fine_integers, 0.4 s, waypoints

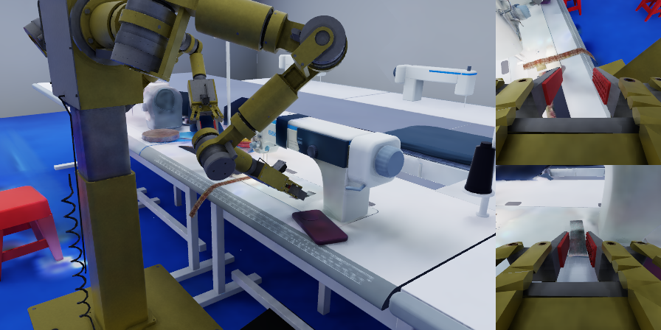R 382 -423 44, 83 7 -56, 7 -100 -1, 25. L 353 -9 128, -21 -60 -77, -94 34 -1, 46. Camera -337 -1209 476, 55 77 -32, 82 -58 0
38184,-42255,4433,-27308,-910,-14524,2521,35296,-899,12845,14517,-20703,5353,4627

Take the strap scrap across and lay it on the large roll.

35676,-28106,6617,-24018,-889,-11896,2219,35297,-883,12823,14511,-20724,5356,4602
